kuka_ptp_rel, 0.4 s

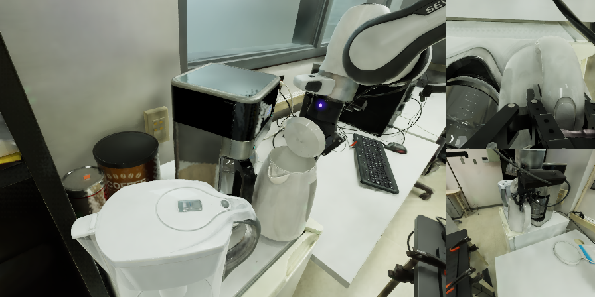R joints 18 6 -23 -130 17 136 -96, 532 -14 310, 3 16 -99, -99 16 0, 33. Camera 430 525 650, 46 -70 -55, -80 -59 7

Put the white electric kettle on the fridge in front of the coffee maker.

PTP_REL {A1 -0.13, A2 -0.04, A3 0.05, A4 0.15, A5 -0.43, A6 -0.49, A7 0.55}
GRIP(73.6)
